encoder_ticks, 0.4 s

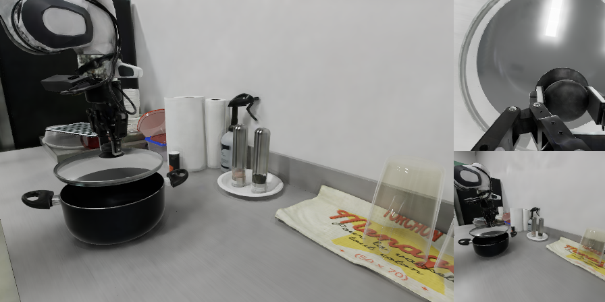R joints 0 6 2 -139 -3 145 -6, 494 16 202, 0 -1 -100, -18 98 -1, 47. Camera 269 -611 393, 67 68 -30, 71 -70 2
2050,2112,2065,471,2018,3696,1985,47

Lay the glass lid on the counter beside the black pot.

2101,2122,2106,494,2010,3681,2085,7
